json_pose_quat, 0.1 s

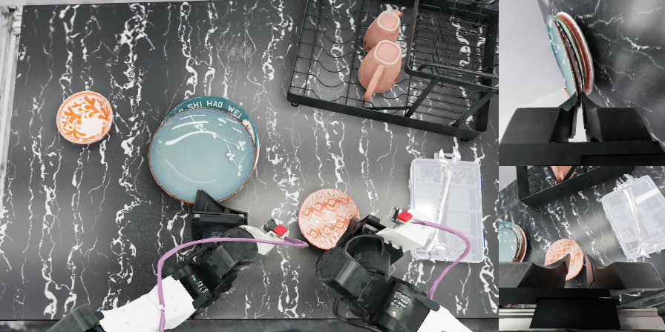R 244 -171 112, 82 -25 -52, -42 -88 -23, 35. L 308 123 64, 85 -5 -52, -52 4 -85, 7. Camera 123 39 1025, 25 0 -97, -1 -100 0
{"right": {"position": [0.244, -0.171, 0.112], "rotation": [0.005, 0.835, -0.247, 0.492], "gripper": 0.035}, "left": {"position": [0.308, 0.123, 0.064], "rotation": [0.337, -0.597, 0.637, -0.352], "gripper": 0.007}}

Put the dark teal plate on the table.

{"right": {"rotation": [0.004, 0.836, -0.247, 0.491], "gripper": 0.034}, "left": {"position": [0.306, 0.125, 0.077], "rotation": [0.347, -0.602, 0.614, -0.374], "gripper": 0.000}}
